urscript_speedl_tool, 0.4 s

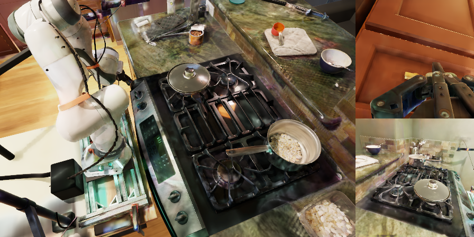R -262 984 939, 54 81 22, -55 14 82, 1. Camera 840, 0 82 57, 100 0 0

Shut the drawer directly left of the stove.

speedl(in_tool([0.034, 0.006, -0.037, 0.00, 0.01, 0.01]), a=5)
rq_move(140)
